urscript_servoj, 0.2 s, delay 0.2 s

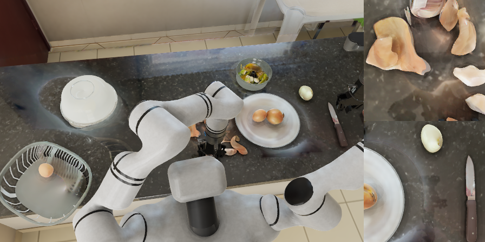R joints 65 21 -142 -45 -64 -111 171, 273 -478 163, 0 -1 -100, -12 -99 1, 20. L joints 30 86 20 68 7 63 -226, 240 -76 13, 0 -1 -100, -18 -98 1, 36. Camera -137 69 883, 52 -7 -85, -13 -99 0
servoj([1.1347, 0.3671, -2.4778, -0.7921, -1.1158, -1.9453, 2.9930]) # right
rq_move(174) # right
servoj([0.5205, 1.5030, 0.3499, 1.1823, 0.1146, 1.1006, -3.9364]) # left
rq_move(108) # left

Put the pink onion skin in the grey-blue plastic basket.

rq_move(172) # right
servoj([0.5191, 1.5080, 0.3519, 1.1767, 0.1168, 1.1092, -3.9384]) # left
rq_move(148) # left
